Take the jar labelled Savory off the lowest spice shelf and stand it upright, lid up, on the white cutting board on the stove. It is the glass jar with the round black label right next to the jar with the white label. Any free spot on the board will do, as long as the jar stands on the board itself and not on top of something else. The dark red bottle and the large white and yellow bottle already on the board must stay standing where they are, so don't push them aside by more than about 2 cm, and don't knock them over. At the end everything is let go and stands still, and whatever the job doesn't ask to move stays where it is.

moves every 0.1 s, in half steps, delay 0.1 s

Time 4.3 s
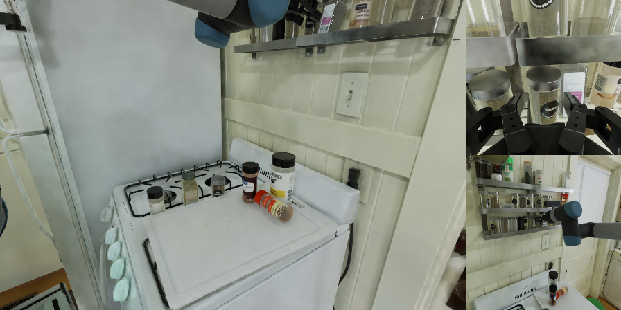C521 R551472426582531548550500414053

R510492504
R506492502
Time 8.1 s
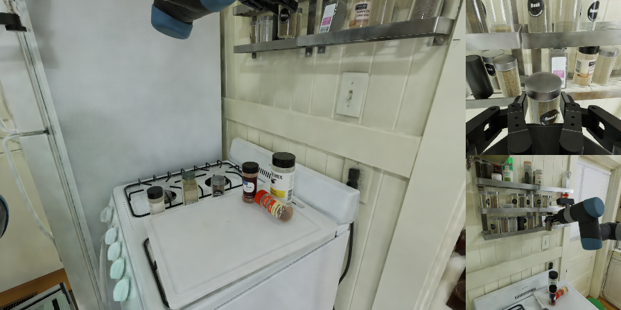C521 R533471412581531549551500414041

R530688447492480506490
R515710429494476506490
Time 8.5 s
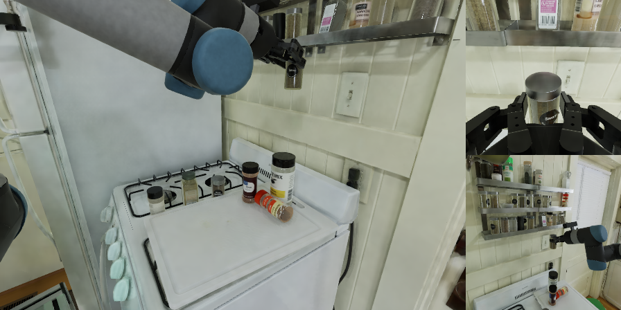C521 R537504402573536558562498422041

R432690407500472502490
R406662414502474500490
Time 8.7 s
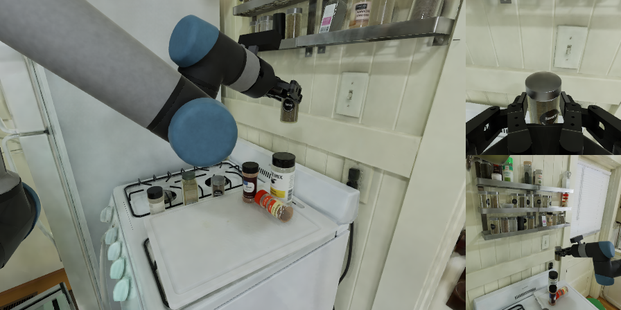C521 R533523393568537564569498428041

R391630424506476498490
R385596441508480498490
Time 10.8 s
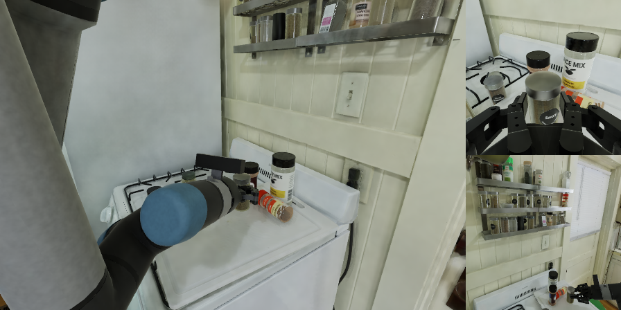C521 R505573378532535588594500466041

R500542498508486498490
R500526498506492498490
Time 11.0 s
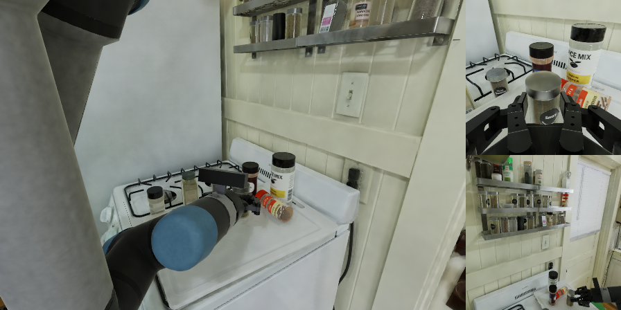C521 R504578377527533590596500471041

R502510498
R504502498
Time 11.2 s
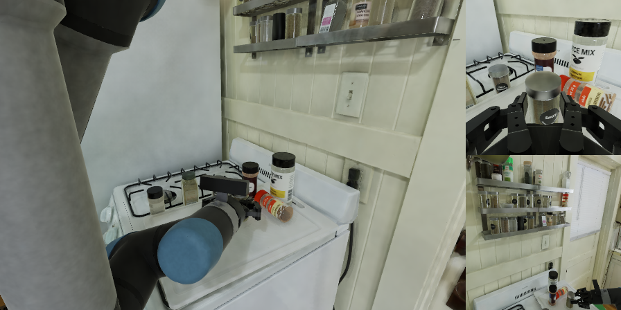C521 R504581377525531592596500473041

hold
hold
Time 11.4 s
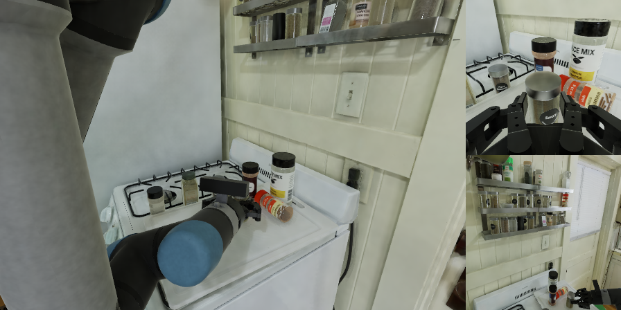C521 R504581377525531592596500473041

hold
R502502500
R502504500
R500506500
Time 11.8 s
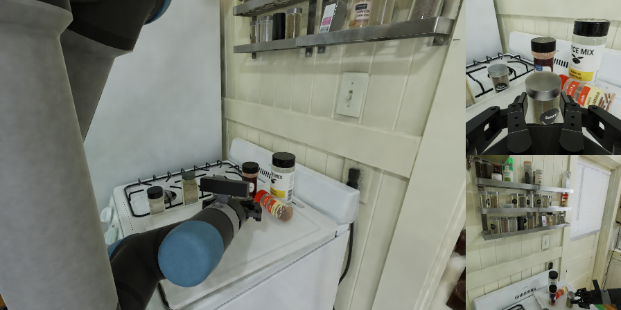C521 R505581377525531592596500473041

R500504500
R500504500
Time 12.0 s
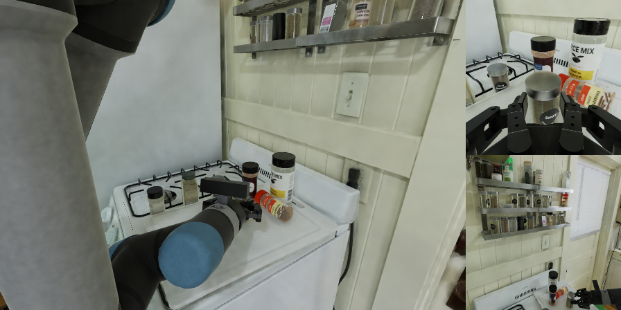C521 R505581377525531592596500473041

hold
R500504500
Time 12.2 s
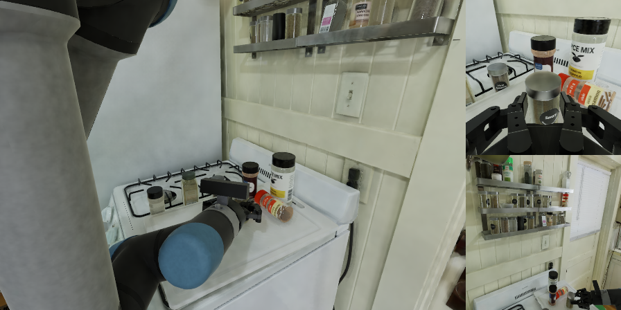C521 R505582377525531592596500473041

R500504500
R500506500
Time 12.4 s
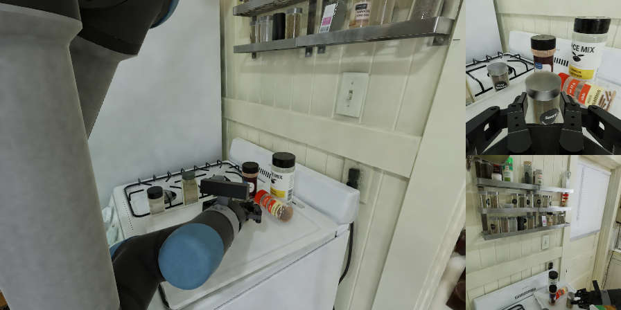C521 R504582377525531592596500473041

R502506500
R500500500
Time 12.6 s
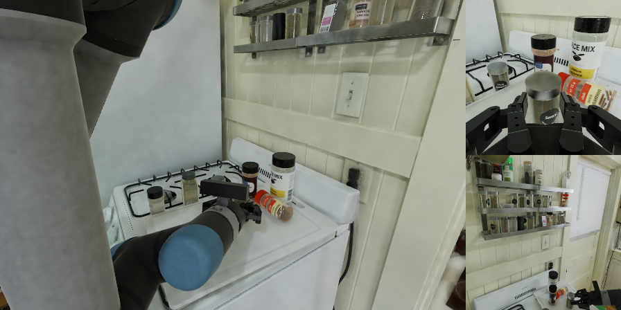C521 R504582377525530592596500473041

hold
hold
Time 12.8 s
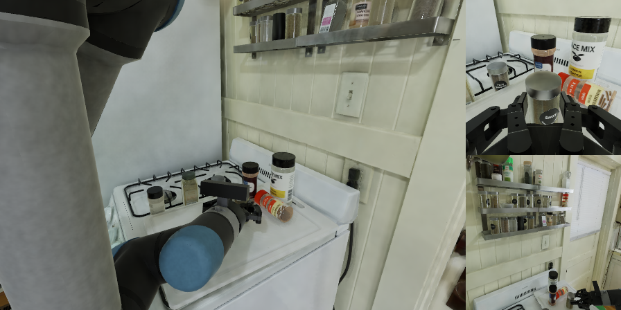C521 R505582377525530592596500473041

hold
hold
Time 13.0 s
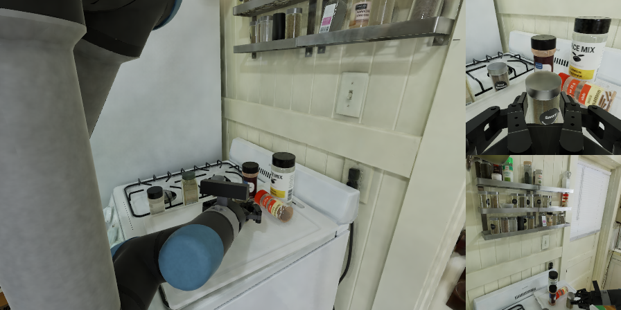C521 R505582377525530592596500473041

R500502500500500500530
R500500500500500500530
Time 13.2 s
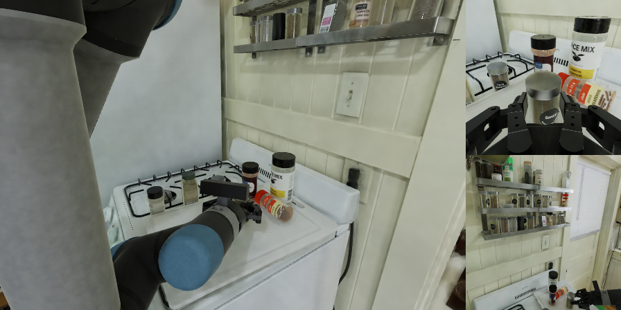C521 R505582377526530592596500473041

R498498496500500500530
R498494492500500500521
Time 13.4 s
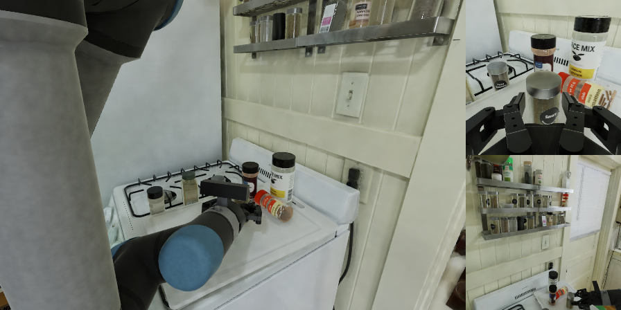C521 R505582377526530592596500473056

R493482476500500500508
R490470462
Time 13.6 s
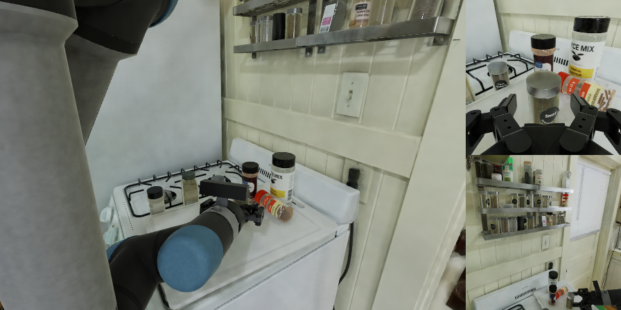C521 R504582376525531592596500473071

R486452449
R484444443
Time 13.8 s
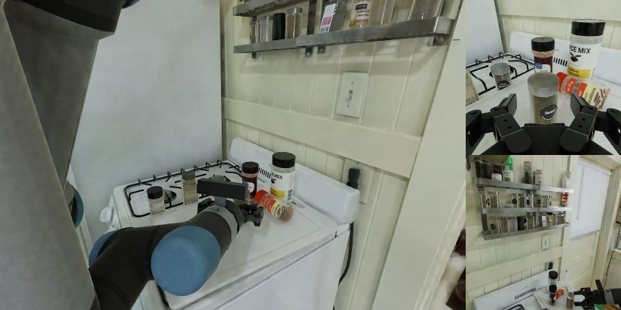C521 R503579372525531592596501473070

R486446453
R489456464
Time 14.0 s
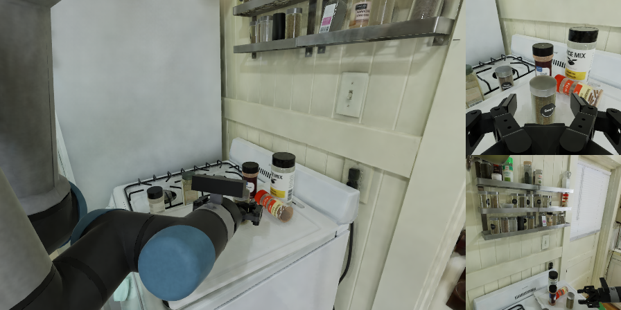C521 R502574367525531592596501473070

R495476484
R500488492
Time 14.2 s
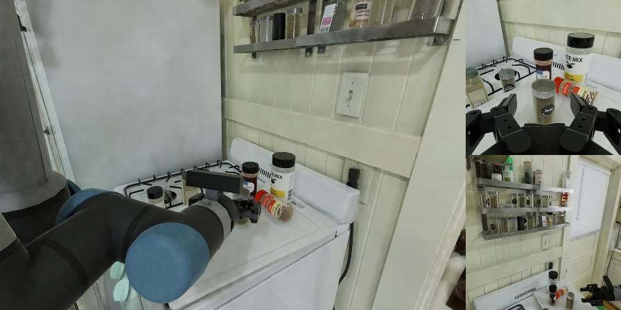C521 R501571365525531592596500473070

hold
hold
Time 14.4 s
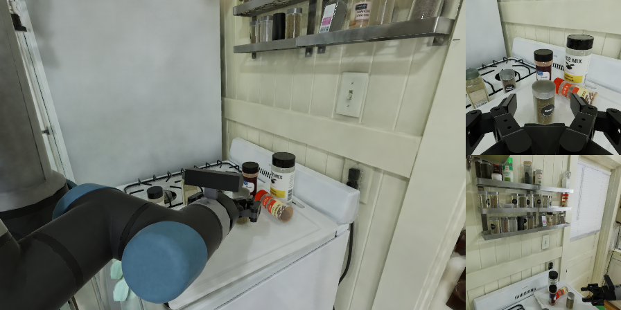C521 R501570364525530592596500473070

hold
hold
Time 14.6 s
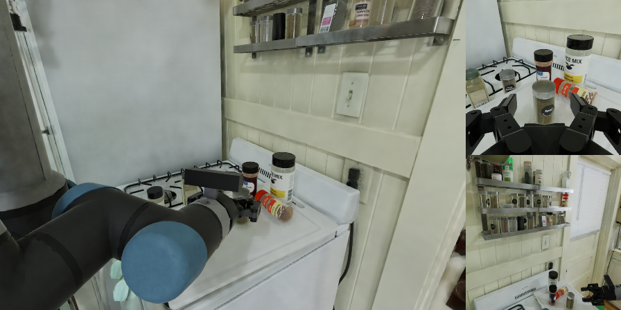C521 R501570364525530592596500473070

hold
hold
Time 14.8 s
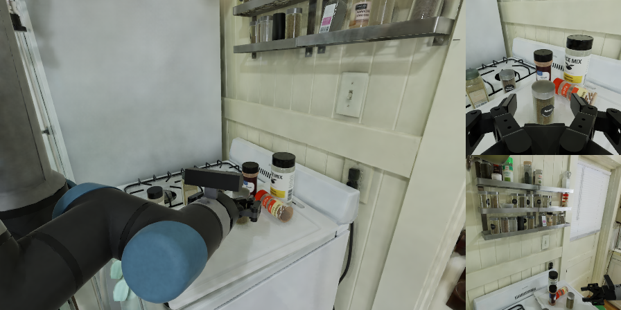C521 R501570364525530592596500473070

hold
hold
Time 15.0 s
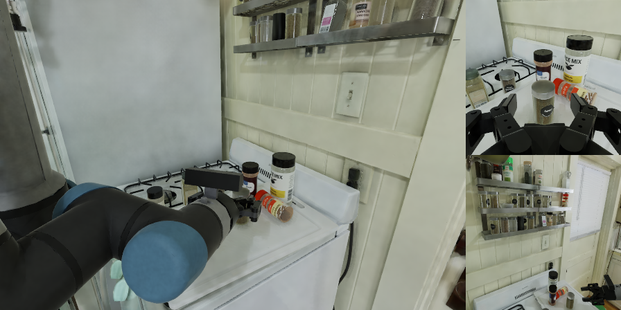C521 R501570364525530592596500473070

hold
hold
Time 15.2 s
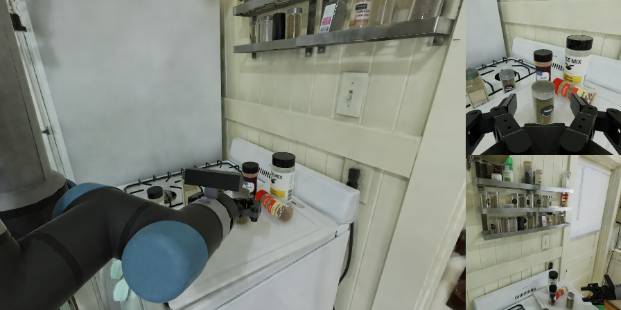C521 R501570364525530592596500473070

hold
hold
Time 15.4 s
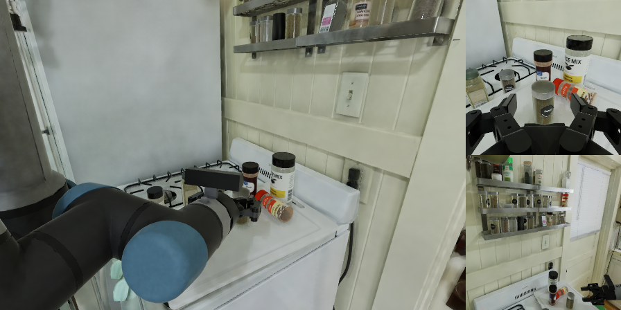C521 R501570364526530592596500473070

hold
hold
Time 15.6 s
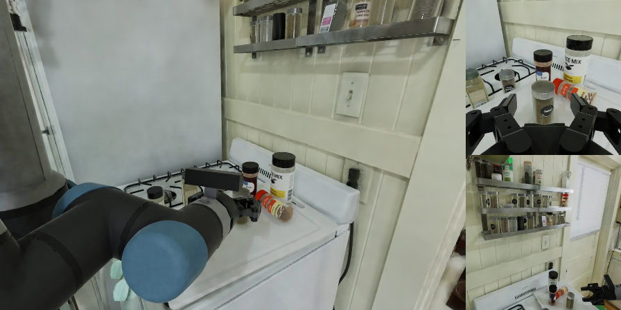C521 R501570364526530592596500473070

done
